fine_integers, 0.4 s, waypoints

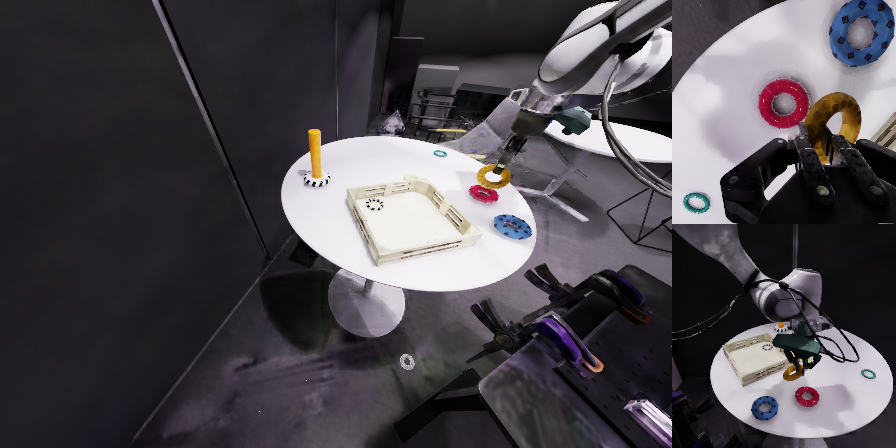R 552 -182 126, -1 0 -100, -34 94 0, 19. Camera 269 524 440, 63 -31 -71, -43 -90 1
55190,-18219,12563,5474,-30875,-23,1940

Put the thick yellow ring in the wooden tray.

55831,-3582,12833,5441,-30494,-2035,41
